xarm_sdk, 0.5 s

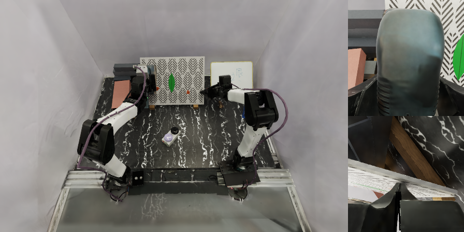R 479 -206 84, 71 31 -64, -61 -19 -77, 0. L 480 148 223, 98 -8 -20, -8 -100 -1, 69. Camera -150 46 852, 52 -4 -86, -11 -99 -2
right.set_servo_cartesian([479.3, -205.9, 84.1, -129.5, 3.4, -68.8])
right.set_gripper_position(0)
left.set_servo_cartesian([480.4, 148.0, 223.2, -178.0, -78.2, -6.6])
left.set_gripper_position(648)

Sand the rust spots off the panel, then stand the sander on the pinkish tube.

right.set_servo_cartesian([491.7, -208.8, 81.0, -128.6, 1.9, -70.2])
left.set_servo_cartesian([493.9, 136.9, 230.1, -196.0, -84.3, 9.2])
left.set_gripper_position(266)
